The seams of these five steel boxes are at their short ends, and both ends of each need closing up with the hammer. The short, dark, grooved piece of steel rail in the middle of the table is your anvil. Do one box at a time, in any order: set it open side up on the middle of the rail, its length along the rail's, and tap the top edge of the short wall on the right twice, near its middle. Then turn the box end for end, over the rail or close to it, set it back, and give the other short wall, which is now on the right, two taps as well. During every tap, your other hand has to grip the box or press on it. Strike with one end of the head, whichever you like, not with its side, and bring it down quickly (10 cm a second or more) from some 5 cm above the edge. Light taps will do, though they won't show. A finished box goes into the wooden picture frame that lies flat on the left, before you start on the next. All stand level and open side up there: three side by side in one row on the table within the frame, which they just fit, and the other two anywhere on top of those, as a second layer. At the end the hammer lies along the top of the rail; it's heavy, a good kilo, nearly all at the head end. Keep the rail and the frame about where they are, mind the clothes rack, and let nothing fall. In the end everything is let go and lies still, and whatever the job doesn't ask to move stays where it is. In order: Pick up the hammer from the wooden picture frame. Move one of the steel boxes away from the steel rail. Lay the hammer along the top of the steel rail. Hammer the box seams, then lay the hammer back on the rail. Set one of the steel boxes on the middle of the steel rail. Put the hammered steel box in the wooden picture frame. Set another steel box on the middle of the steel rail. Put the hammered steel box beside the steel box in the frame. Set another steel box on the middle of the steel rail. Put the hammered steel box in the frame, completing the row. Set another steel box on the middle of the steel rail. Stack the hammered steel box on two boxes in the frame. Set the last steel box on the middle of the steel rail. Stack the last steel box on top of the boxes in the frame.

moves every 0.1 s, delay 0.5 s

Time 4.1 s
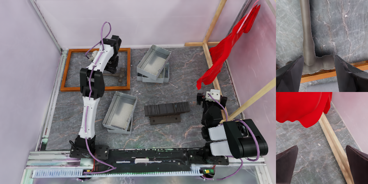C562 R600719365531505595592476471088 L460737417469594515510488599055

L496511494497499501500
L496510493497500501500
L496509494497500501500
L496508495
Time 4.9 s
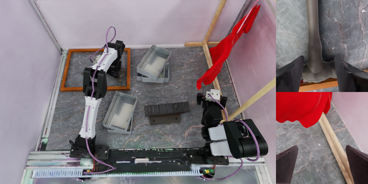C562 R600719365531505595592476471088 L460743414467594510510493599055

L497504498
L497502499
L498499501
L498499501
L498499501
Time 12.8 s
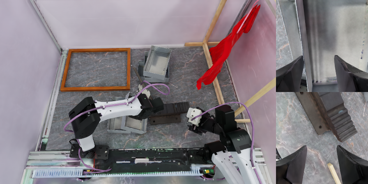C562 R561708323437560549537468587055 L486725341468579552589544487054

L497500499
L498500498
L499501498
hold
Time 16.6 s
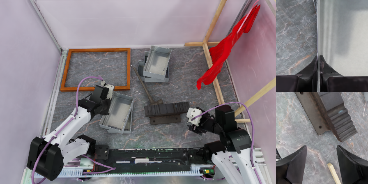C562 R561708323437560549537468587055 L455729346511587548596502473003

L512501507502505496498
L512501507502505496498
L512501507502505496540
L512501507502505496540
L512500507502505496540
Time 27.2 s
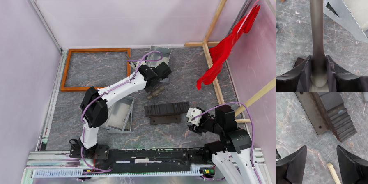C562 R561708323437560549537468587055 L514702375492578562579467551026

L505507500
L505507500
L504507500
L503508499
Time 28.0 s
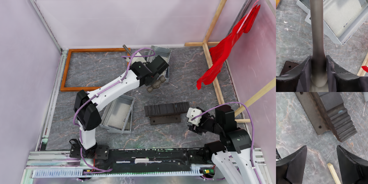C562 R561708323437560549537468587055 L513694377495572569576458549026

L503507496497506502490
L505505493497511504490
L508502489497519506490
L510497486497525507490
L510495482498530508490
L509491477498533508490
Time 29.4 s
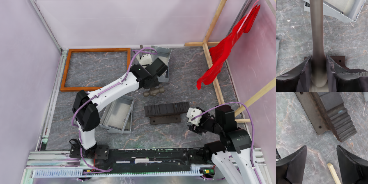C562 R561708323437560549537468587055 L516700370511579561597479510026

L505490463499541505490
L505490462499541505490
L505489462499542504490
L505489461499542504490
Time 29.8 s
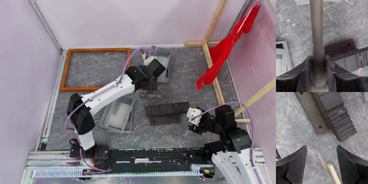C562 R561708323437560549537468587055 L516697364523580555597487479026

L503491460498542504490
L502492459498542505490
L501495459498542506490
L501496458498542506490
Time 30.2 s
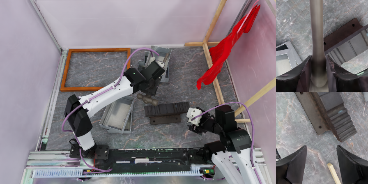C562 R561708323437560549537468587055 L517698358532583545586495449026

L503497459497542507490
L505498460496542508490
L514500467496540508490
L526501475496538508490
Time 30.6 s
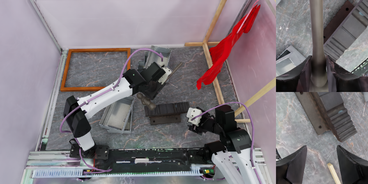C562 R561708323437560549537468587055 L519698351541585533562501421026

L541508490497529504490
L550516499498522501490
L532522495496515501490
L516522489494511502490
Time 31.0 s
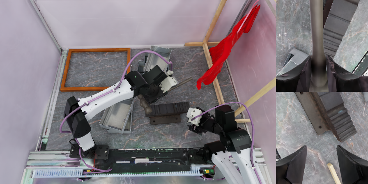C562 R561708323437560549537468587055 L519698346542588523537507407026

L502514482493509502490
L494510478492508503490
L494510478492507503490
L494507478492507502490
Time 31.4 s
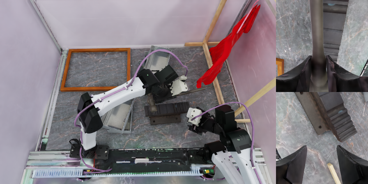C562 R561708323437560549537468587055 L532703348542589517519510402026

L496502479493507501490
L497501480493507501490
L498499480493507500490
L498499480493507500490
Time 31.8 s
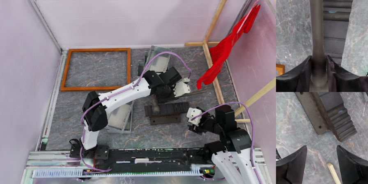C562 R561708323437560549537468587055 L532707349540590516518510402026

L497499481493507500490
L496499483494505501490
L495499487495504501490
L495498492497502501490
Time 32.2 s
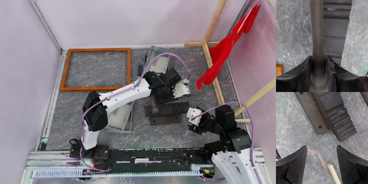C562 R561708323437560549537468587055 L532708348540591515517509402026

L496497496
L497496499
L498496501
L499495501
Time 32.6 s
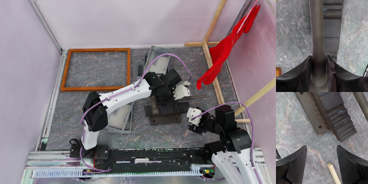C562 R561708323437560549537468587055 L532708345540591509512505401026

L499495501
L500497501
hold
hold
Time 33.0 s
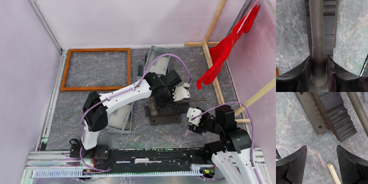C562 R561708323437560549537468587055 L531709343539592507511503401026

hold
hold
L500509500498499503490
L500516500497499506490
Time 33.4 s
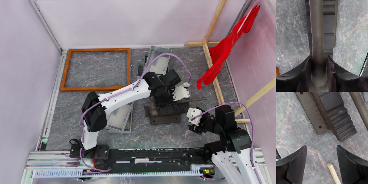C562 R561708323437560549537468587055 L531707343540591508511504401026

L500523499495500509490
L500530499494500511490
L502532501495500510490
L504532502496499507490
L503526502497499505490
L503522502498499504490
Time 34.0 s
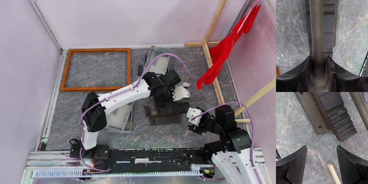C562 R561708323437560549537468587055 L530708343539592507511503401026

L503523502498500503490
L502524501498500504490
L501523501498499504490
L502520500498500504490
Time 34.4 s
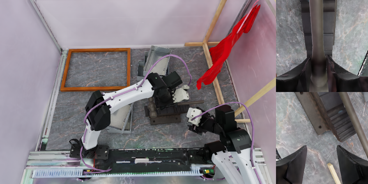C562 R561708323437560549537468587055 L530712343534594504510501401026

L502518501498499503490
L502518501498499503490
L502518501498499504490
L501517501498500504490
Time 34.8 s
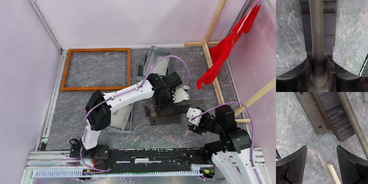C562 R561708323437560549537468587055 L530714343534594504510501401026

L501515501498500504490
L500508500
hold
L500496500
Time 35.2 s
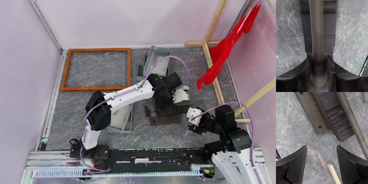C562 R561708323437560549537468587055 L531715343534594504510501401026

L500496500
L500496500
L500499500500500500530
L500501500500500501530
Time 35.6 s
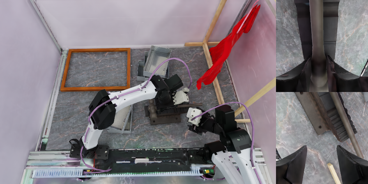C562 R561708323437560549537468587055 L531719343530595502510499401026

L500501500500500501528
L494508497499500503500
L486504489495503507500
L482495484493507508500
L482469493496517498500
L482451503499526489500
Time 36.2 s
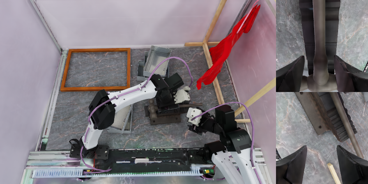C562 R561708323437560549537468587055 L534716345535594505510501401054

L456459515501530485500
L431473527502530484500
R493497504500496500500 L409503528501528487500
R487494509499493499500 L406526524499529488500
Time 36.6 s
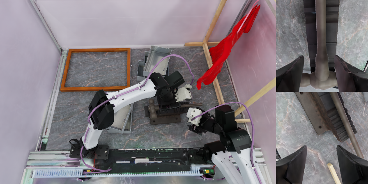C562 R561708323437560549537468587055 L535711344538593504507501400054

R478493509494486497500 L414543522500526488500
R472491509490482496500 L420549522501522486500
R465487513487479495500 L434552518501517487500
R459485515485477495500 L448549517502513488500
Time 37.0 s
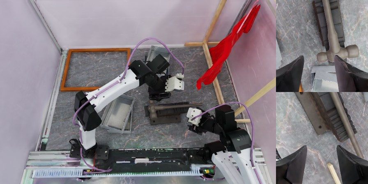C562 R561708324436561548536469588055 L514692356558581500484512402054

R452482519485476495500 L469546504498510492500
R450482521484476496500 L482549493493506495500
R455483518487480497500 L492548482487505498500
R462485513489484497500 L495546476483503500500
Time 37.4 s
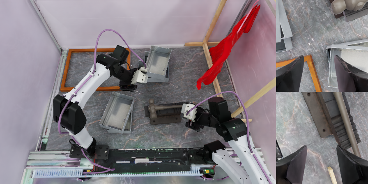C562 R555707327435569532523478595055 L489701367566575498476519405055

R472486505492488499500 L497538478484502500500
R478488501493491499500 L497534479484501500500
R486492498495494500500 L497532479485501500500
R489493496496495501500 L497531480485501500500
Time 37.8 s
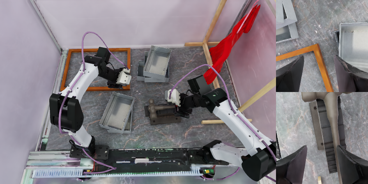C562 R538703340437578504500494600055 L481707371570572499471527408055

R494494492497496501500 L497531480485501500500
R496494491497496501500 L497530480485501500500
R497495489497496501500 L497527482486501500500
R497496489497497501500 L497517486489500500500
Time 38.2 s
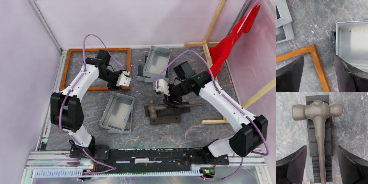C562 R531701345438579498494497600055 L481709371570572499471527408055

R497496489497497501500 L498506491494500500500
R497496489497497501500 L499500494
R498496491497497501500 L499499496
R499497494498498501500 L499499498
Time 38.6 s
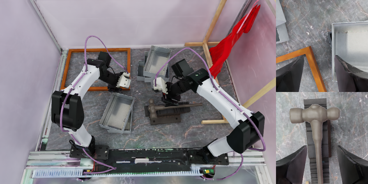C562 R530700345438579498493497600055 L480715368570571493470519407055

R500498496
R500500498
hold
hold
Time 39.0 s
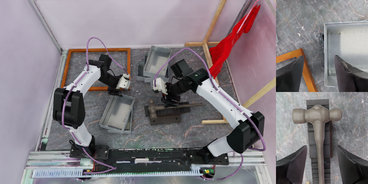C562 R530700344438578496492499600055 L480716366570571489470515406055

hold
hold
hold
hold
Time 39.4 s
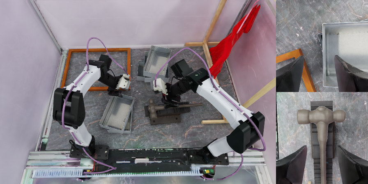C562 R530699343438578494491500600055 L480717366570571488470514406055

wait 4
R495513505503500494500 L499511500496500501500
R490526509505501488500 L499523499492500502500
R487535510506500488500 L499533499488500503500
R489540512505502490500 L499542498485500504500
R498537511503504494500 L499537498487500503500
R502532510502505496500 L499526499491500502500
R504526507501504496500 L500515500495500501500
R505523505501504496500 L500510501497500501500
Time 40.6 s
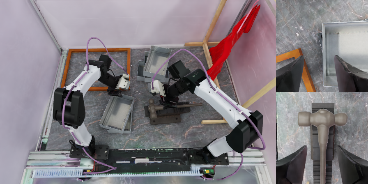C562 R526703342442581493486498599055 L480719366569571486470511405055

R507521502499504495500 L500509500497500501500
R509520500498504495500 L500509500497500501500
R508515500498504495500 L500509500497500501500
R507513501499504496500 L500509500497500501500
